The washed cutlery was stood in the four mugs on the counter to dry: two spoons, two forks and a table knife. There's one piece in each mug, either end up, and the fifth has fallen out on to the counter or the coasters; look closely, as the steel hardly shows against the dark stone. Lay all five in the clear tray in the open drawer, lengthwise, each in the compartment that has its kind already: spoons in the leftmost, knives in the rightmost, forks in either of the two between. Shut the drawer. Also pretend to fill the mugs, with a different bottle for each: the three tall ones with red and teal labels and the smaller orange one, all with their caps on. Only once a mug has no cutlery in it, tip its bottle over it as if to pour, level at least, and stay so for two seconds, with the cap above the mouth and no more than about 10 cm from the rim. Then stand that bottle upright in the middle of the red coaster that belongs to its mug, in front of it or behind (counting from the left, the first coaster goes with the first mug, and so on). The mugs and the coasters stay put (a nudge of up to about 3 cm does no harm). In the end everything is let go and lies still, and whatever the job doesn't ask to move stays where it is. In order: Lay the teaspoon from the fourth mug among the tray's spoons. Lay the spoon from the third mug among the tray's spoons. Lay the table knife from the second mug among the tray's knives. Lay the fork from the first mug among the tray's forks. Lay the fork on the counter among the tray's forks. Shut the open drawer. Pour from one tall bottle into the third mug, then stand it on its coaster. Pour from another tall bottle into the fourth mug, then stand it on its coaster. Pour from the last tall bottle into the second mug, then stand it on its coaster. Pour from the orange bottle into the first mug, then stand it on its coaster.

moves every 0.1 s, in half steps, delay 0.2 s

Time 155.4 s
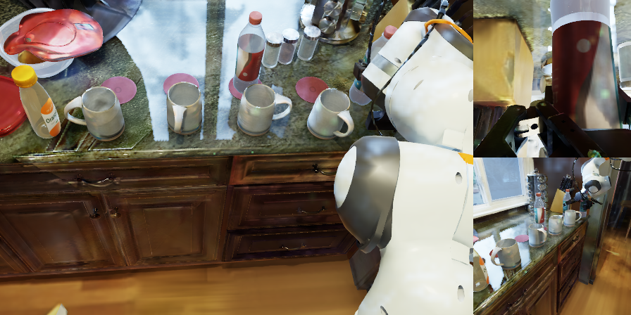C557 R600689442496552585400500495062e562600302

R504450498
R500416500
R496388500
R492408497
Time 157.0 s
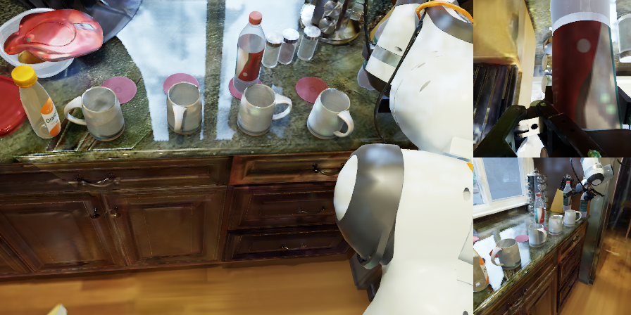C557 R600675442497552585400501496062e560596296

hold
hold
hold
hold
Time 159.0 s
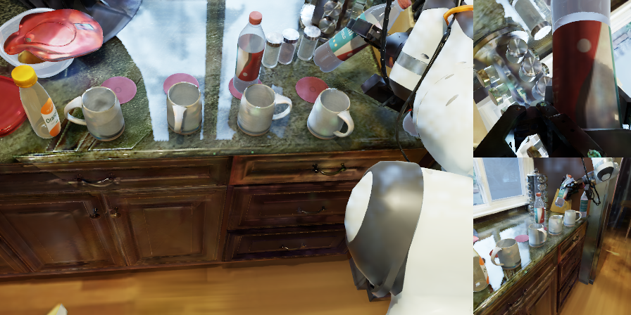C557 R580661438462538584419442490062e560590287

R446490466501502559490
R448492465501502559490
R448494465501502559490
R450496464500502562490
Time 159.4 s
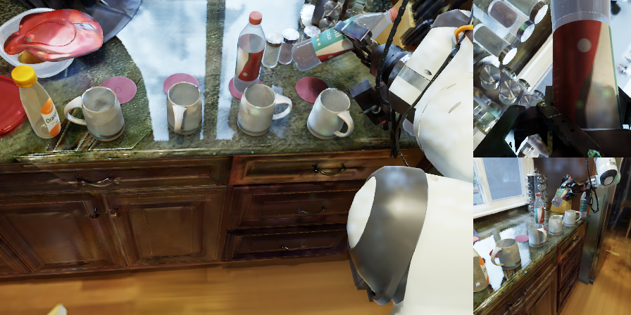C557 R571661434451525584440421489062e560589284

R452500463500504562490
R453504461500504562490
R453506461500504560490
R457510461501504557490
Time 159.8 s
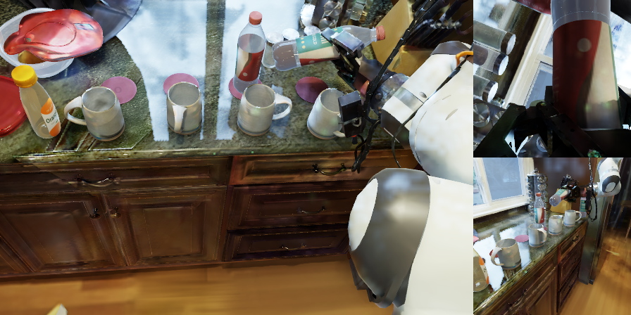C557 R560662428444508582469406488062e560589283

R463510464501504553490
R473510471501504544490
R483510479500506538490
R491510486499506531490
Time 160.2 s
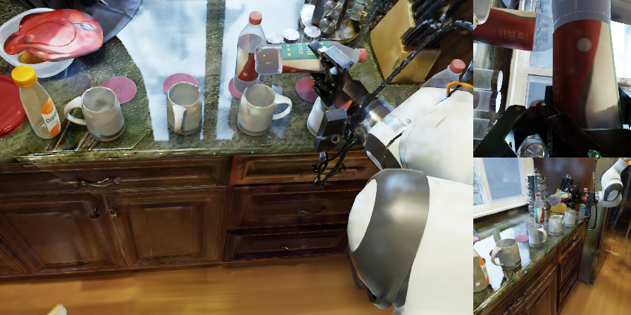C557 R551664421443493582495401487062e560589283

R497508493499506527490
R501508497500506522490
R502508499500506520490
R503508501500506520490
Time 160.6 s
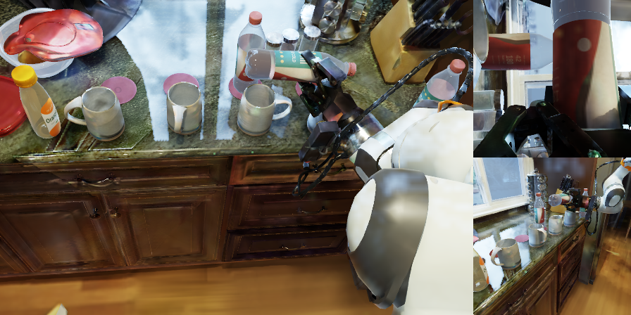C557 R548666417444486581507401488062e560589284

R503508501500506520490
R504508503500506518490
R507506506501506515490
R511504510499506512490
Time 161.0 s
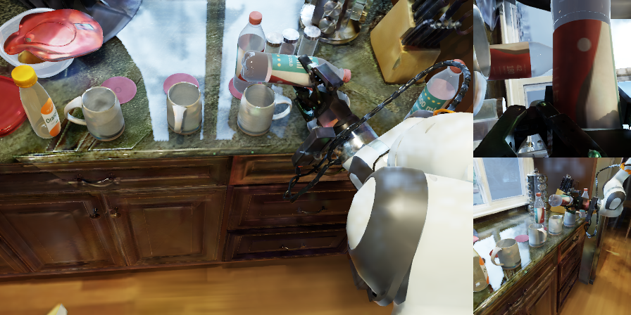C557 R545667415445482581514402487062e560589285

R514502511500506509490
R515500513499506507490
R515498513499506507490
R515500513499506507490
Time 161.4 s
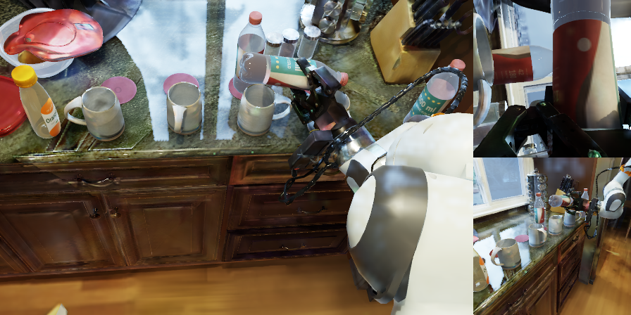C557 R545668414445480581517402488062e560590285

R512500512501504506490
R509502509
R503502507
R503500507
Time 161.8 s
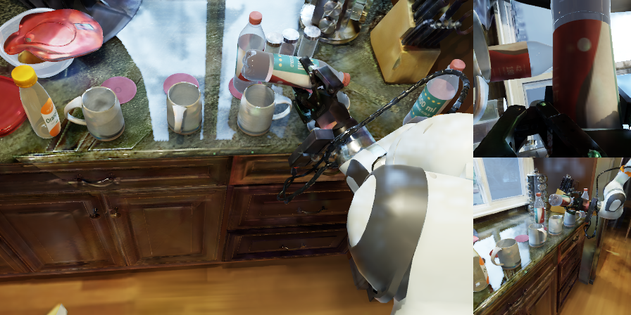C557 R546668415447479582519403487062e560590286

R501498506
R500498504
hold
hold
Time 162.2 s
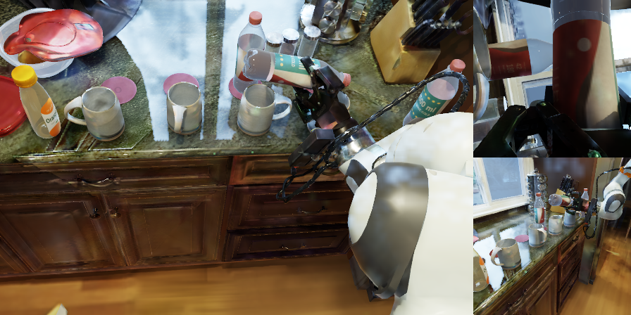C557 R547668416448478583520403487062e561590286

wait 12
R510488506501498484490
R520476515504496467490
R533470522508494452490
R541464530508496443490
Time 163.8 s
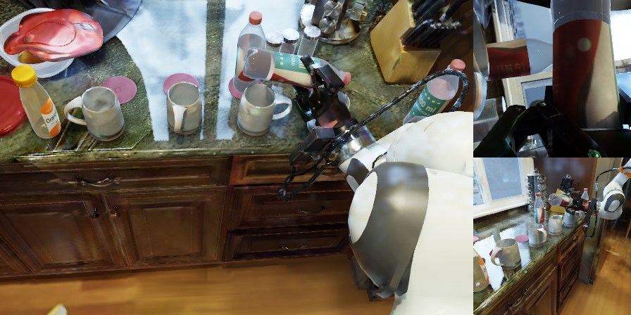C557 R547668416447479582518403486062e561590286

R543466530509496440490
R539470530511496439490
R537478531510496438490
R535486532510496438490
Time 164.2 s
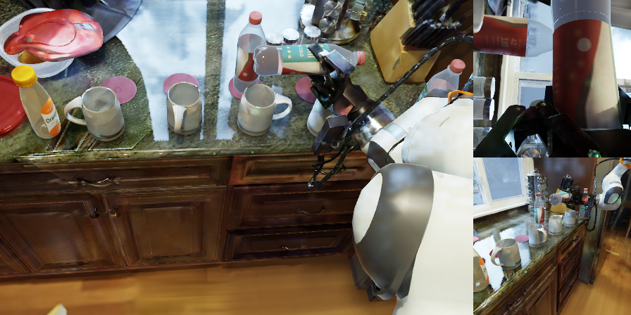C557 R552663421440488579495402482062e561590285

R536490534510496438490
R535494537511496439490
R535498537511494439490
R534504539511494439490
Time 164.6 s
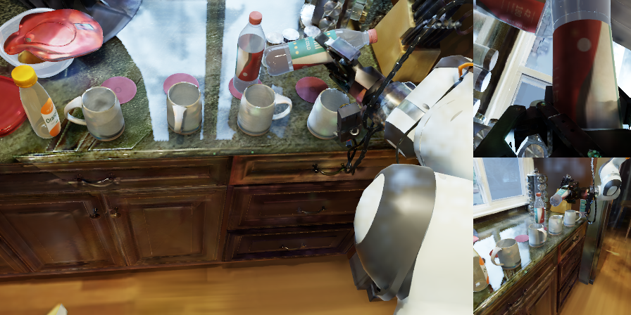C557 R557660425436502577469408476062e562590285

R532512545511494439490
R531518547513494439490
R528526549513494439490
R527530552513494439490
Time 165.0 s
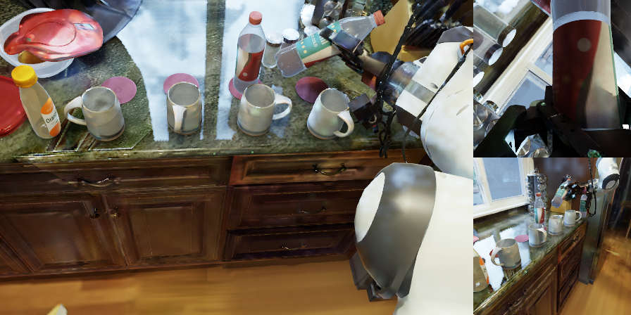C557 R562660429436516575446421470062e562590285

R524532551513494439490
R524534551513494439490
R523538549513494439490
R520540548513494439490
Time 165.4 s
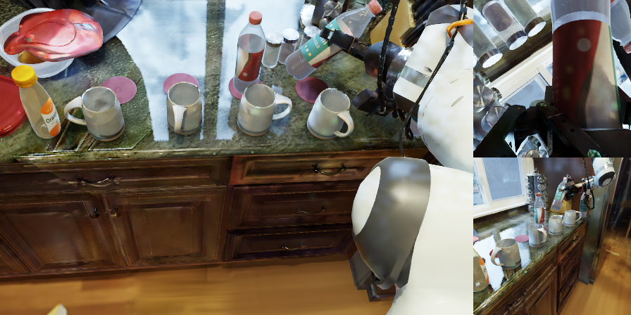C557 R564663435439529574428441464062e562592289

R520544546513494439490
R517548545515494438490
R513552542515494438490
R511556541515494438490
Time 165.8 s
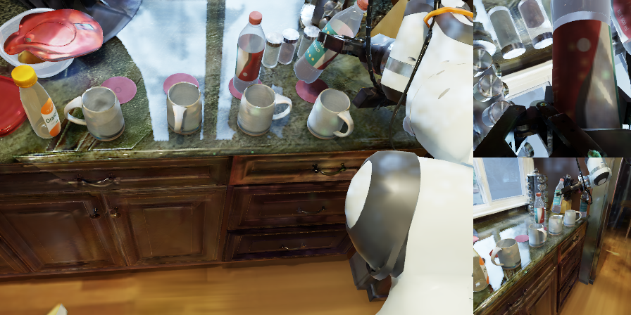C557 R566669440446541574416464459062e562594292

R510540531511496453490
R508538525507496463490
R511534519507498472490
R513532518506498475490
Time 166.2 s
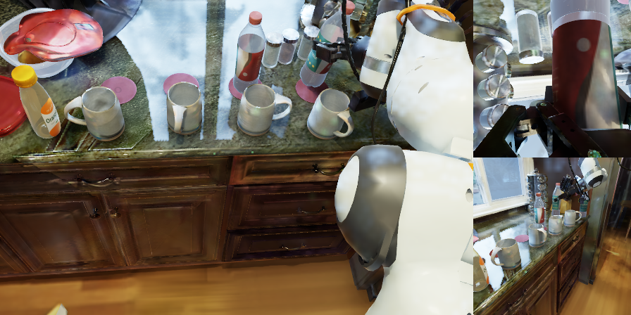C557 R566677444455549575411487455062e560596296

R512526516506498480490
R510522515506500484490
R507518514505502487490
R506516513504502489490
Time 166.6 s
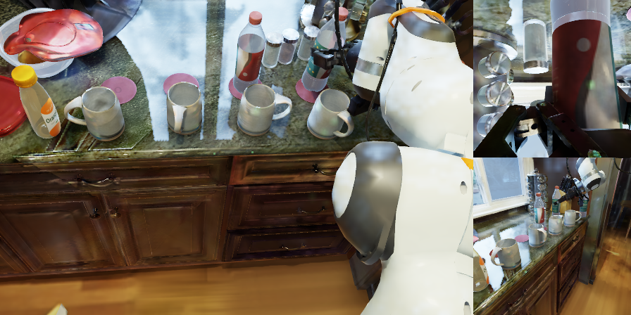C557 R567682445457552574412494453062e560597298

R506514513505502491490
R508514512505502491490
R509512514505504491490
R509506514506504493490
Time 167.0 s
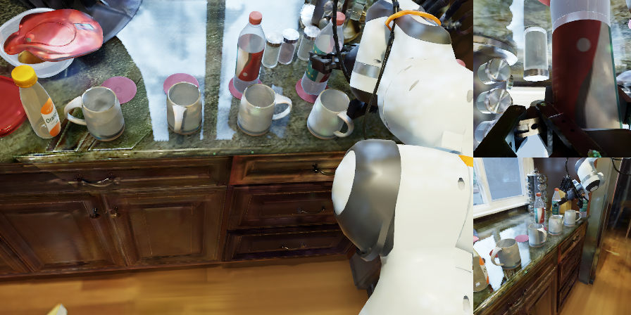C557 R567686445458552574412496453062e561598300

R509502514506504493490
R506498513506502493490
R508496512505502491490
R508494512505502491490
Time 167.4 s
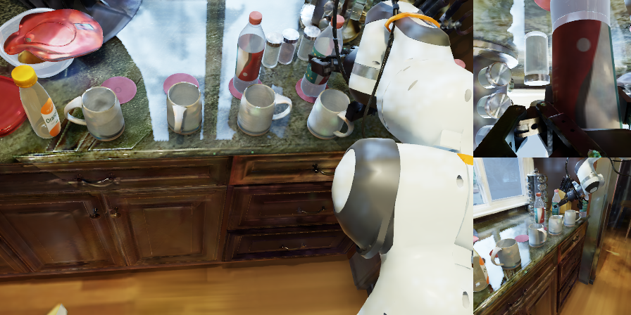C557 R567688445458552574412496453062e561599301

R507494510505502491490
R504496509504502494490
R501498506
R500500504
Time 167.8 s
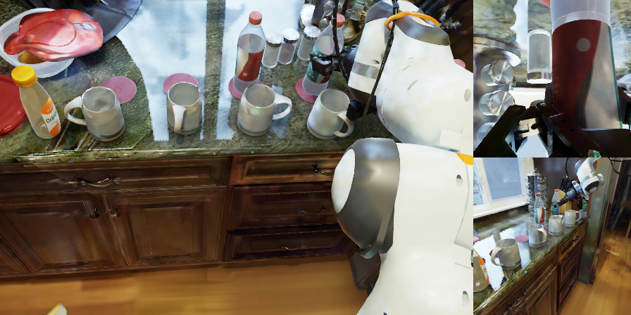C557 R568687446459552575412498453062e561599301

hold
hold
hold
hold
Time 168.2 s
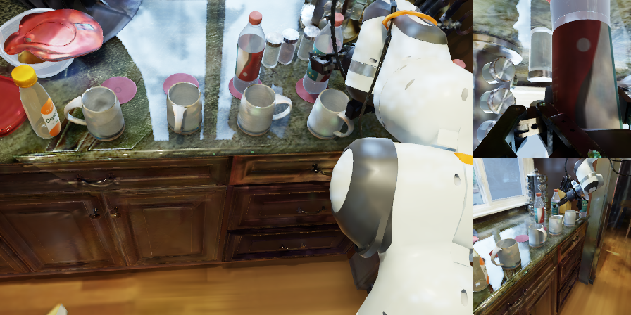C557 R568687446460552575411500454062e561599301

R502508499
R502516499
R502516499
R502512499
R502504499500500500527
R502504499500500500527
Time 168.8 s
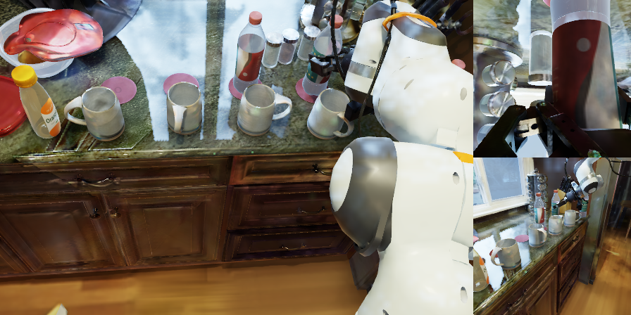C557 R568688446461552576411500454062e561600302

R502504499500500500527
R501504497500500500518
R501504497500500500508
R501504497
